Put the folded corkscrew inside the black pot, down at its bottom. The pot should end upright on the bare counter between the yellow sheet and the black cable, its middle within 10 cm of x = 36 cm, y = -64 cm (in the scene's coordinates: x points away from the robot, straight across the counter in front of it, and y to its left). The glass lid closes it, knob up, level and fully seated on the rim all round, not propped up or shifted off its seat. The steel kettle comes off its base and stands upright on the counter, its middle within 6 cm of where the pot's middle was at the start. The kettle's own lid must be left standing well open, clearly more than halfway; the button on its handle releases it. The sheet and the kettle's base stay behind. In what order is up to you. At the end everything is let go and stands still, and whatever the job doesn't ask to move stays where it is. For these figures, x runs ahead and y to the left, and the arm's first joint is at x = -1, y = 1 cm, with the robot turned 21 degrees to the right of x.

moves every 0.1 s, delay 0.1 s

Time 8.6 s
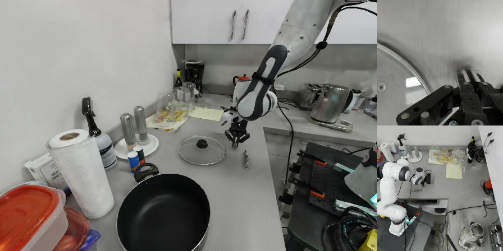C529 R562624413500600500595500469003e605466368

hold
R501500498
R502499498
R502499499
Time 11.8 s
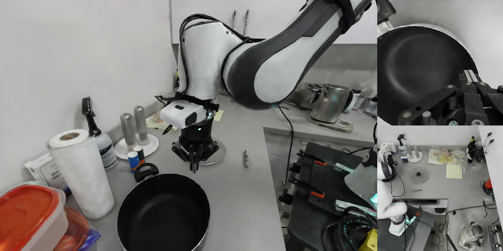C529 R503583328497600499600503507000e605456336

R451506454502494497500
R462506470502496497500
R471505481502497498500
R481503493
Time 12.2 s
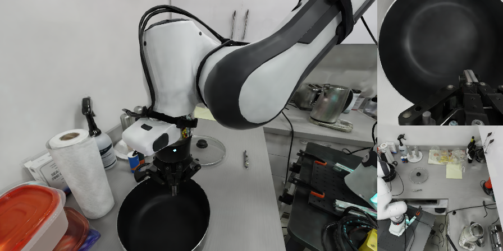C529 R491584312498600499599502514000e596463333

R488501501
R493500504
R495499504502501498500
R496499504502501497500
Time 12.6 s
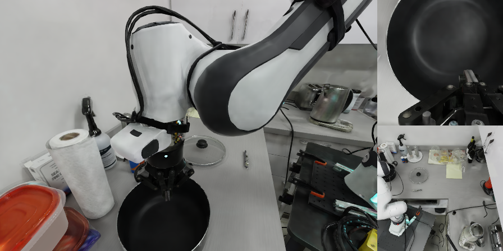C529 R488585310498600499599502515000e593466332

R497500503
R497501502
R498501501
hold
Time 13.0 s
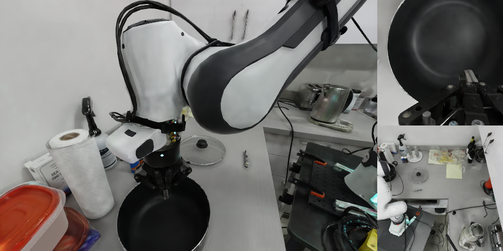C529 R487585311500600501599500515000e592467332

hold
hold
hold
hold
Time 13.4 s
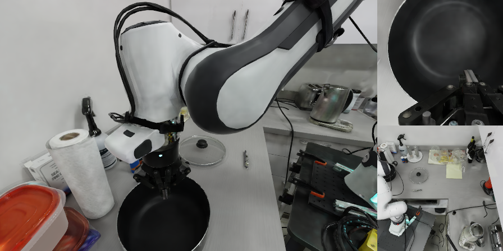C529 R487585311501600500599499515000e592468333

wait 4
R506499504500500501540
R510499508500501501540
R522498520500502501540
R532497529500503501540
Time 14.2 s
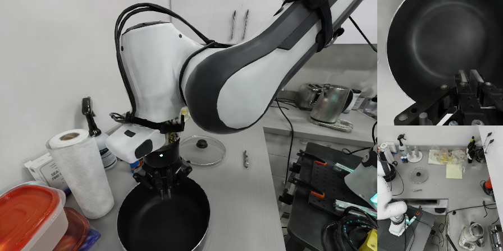C529 R488585312501600500599499514016e592467333

R547496542499504502540
R558495551499505502540
R568495557499505502540
R573494558498505502540
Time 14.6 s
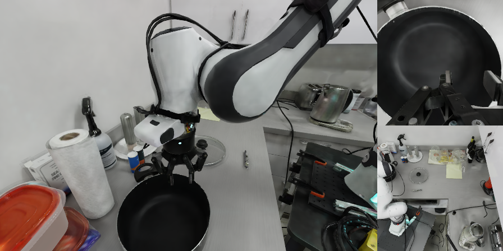C529 R498586325502600502600497508050e599461337

R575495558498505503532
R575496557498506504524
R575499557498506504515
R574500556498506504507
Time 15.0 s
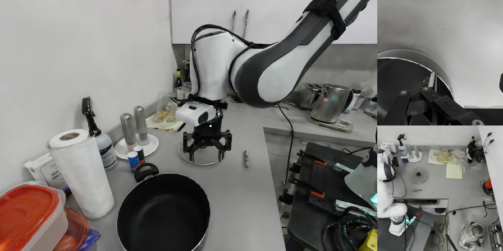C529 R517586344503600502600497501084e611453341

R572502556498507504500
R570504555498507504500
R569506555498509504500
R567508554498510505500
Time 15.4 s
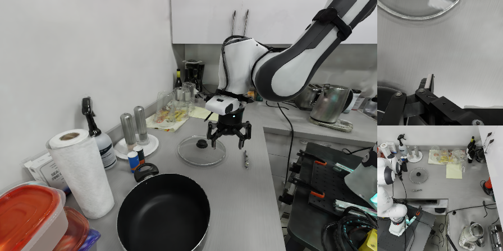C529 R538589363504600502600496493087e622448343

R565510554498511505500
R563512553499511505500
R555512546499510505500
R547511539499509505500
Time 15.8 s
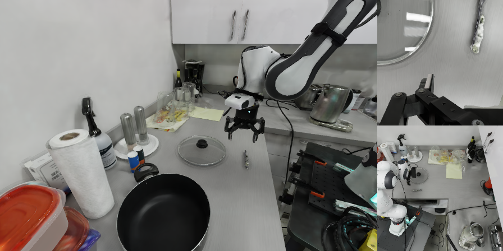C529 R557593381504600501598496481087e629446346

R533508527500506505500
R521504518500504504500
R510501509500502504500
R504499504500500504500
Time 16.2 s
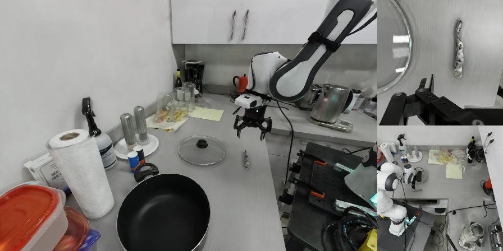C529 R568597390504600500596496473087e631446348

R501498502500499504500
R501498502500499504500
R501498502500499504500
R501498502500500504500
R501498502500500503500
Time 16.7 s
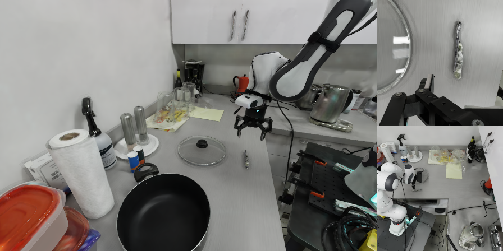C529 R568597390503600500596497473087e631446348

R501497501
R500497500
R500497499
R500498498
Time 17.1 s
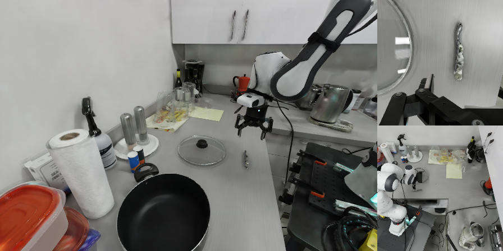C529 R569597391501600500596499473087e632446348

hold
hold
hold
hold
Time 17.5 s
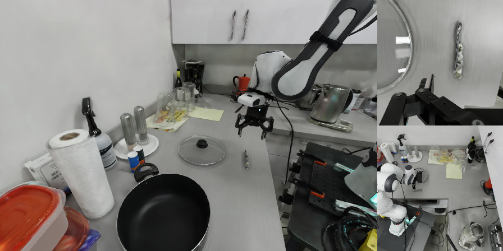C529 R569596391500600500596500473087e632446348

hold
hold
hold
R500506500500500500468
R500512499500500500468
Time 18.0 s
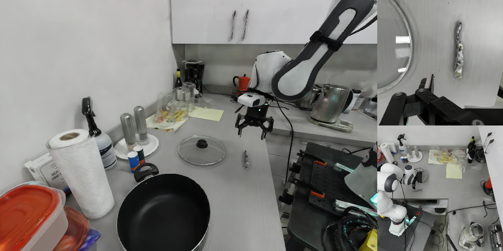C529 R569596390500600500596500473086e632446348

R500528498500499500471
R500543497500498500481
R500558498500497500480
R499567498500497499489
